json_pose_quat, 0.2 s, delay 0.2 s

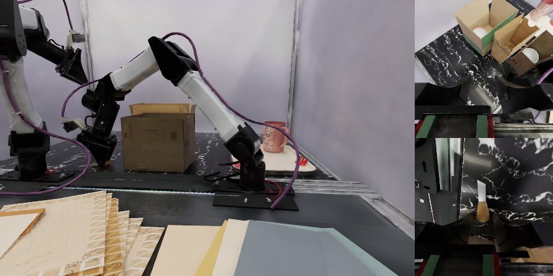R 137 180 17, -10 38 -92, 97 25 -1, 52. L 266 308 285, 67 -57 -48, -65 -76 1, 61. Camera -557 -257 250, 97 12 -20, 12 -99 0
{"right": {"position": [0.137, 0.180, 0.017], "rotation": [0.160, -0.599, -0.775, -0.120], "gripper": 0.052}, "left": {"position": [0.266, 0.308, 0.285], "rotation": [0.178, 0.809, -0.294, 0.477], "gripper": 0.061}}

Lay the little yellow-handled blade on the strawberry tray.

{"right": {"position": [0.137, 0.178, 0.010], "rotation": [0.154, -0.602, -0.775, -0.118], "gripper": 0.000}, "left": {"rotation": [0.178, 0.809, -0.294, 0.476]}}
